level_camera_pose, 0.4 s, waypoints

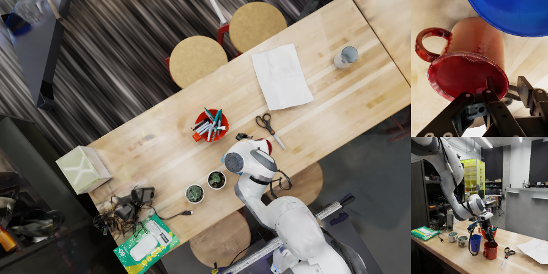R 213 1369 103, 35 90 27, -79 13 60, 35. Camera 1439, 0 100 9, 100 0 0
R553842276535590527421513560035

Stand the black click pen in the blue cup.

R551825276534590527421512559034
